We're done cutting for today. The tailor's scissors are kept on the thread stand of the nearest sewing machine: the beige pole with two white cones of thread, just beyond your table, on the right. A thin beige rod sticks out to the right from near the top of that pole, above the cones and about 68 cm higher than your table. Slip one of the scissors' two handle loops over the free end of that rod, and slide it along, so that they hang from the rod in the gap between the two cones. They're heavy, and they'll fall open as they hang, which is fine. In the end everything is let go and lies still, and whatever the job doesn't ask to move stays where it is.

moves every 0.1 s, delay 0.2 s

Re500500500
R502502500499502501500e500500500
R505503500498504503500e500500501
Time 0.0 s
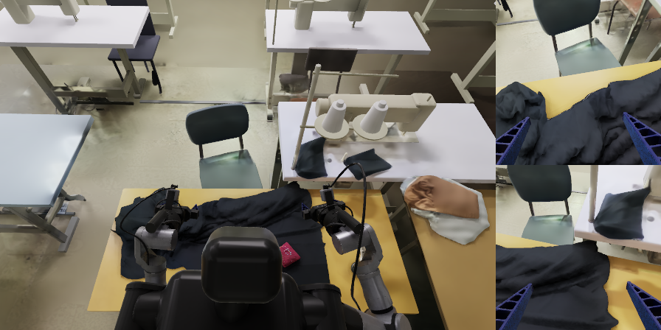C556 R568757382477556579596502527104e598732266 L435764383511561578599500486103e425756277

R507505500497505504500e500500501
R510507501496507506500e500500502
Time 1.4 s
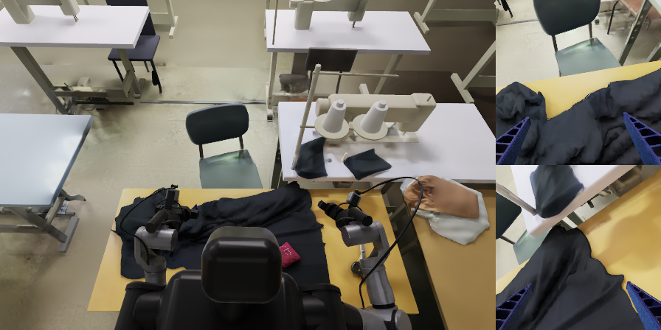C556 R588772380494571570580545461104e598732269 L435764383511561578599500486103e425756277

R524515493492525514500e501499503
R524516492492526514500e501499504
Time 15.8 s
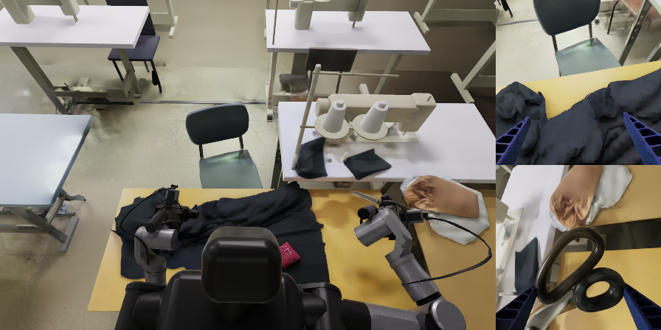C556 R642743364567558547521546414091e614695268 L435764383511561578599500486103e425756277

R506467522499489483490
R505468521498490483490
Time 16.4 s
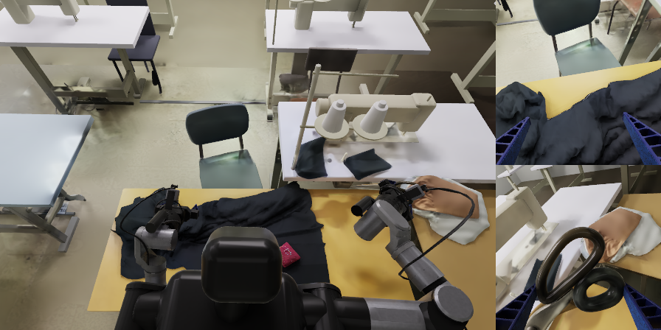C556 R645726376571539559552528419091e614684273 L435764383511561578599500486103e425756277

R504467521496492482490
R504467521496493482490
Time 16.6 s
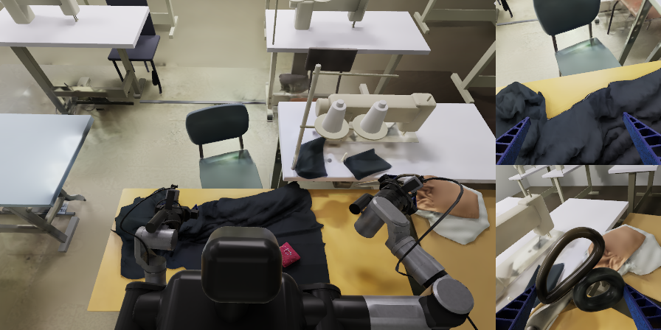C556 R646719381572530563561515422091e614679276 L435764383511561578599500486103e425756277

R504467520496495482490
R503467520496495482490
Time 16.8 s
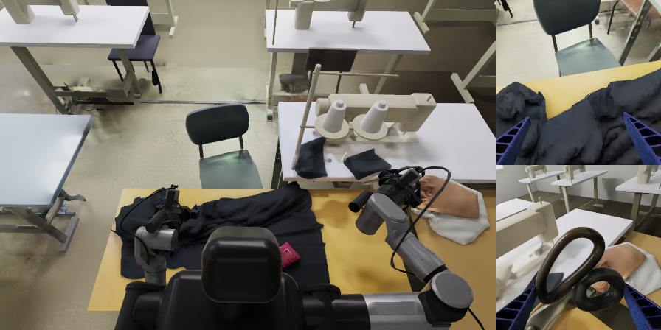C556 R647713385572524565567503426091e614679279 L435764383511561578599500486103e425756277

R502469520495495482490
R502469520495496482490
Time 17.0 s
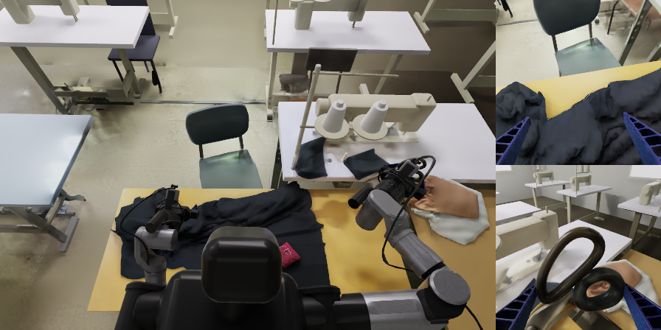C556 R648707389572517567569490428091e613680281 L435764383511561578599500486103e425756277

R501469520495497483490
R501469520495497483490
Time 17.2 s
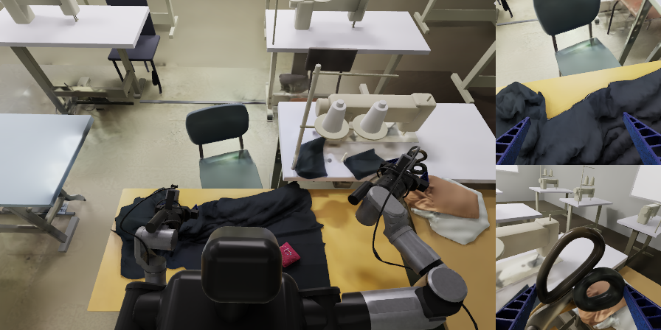C556 R648701393572511569569477432091e613682283 L435764383511561578599500486103e425756277

R501469519495497482490
R501470518495498482490
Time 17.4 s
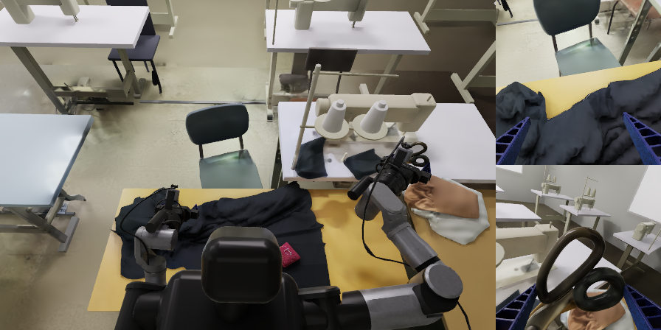C556 R648697396571507570568468434091e613683285 L435764383511561578599500486103e425756277

R501470518494499482490
R500470518494499482490
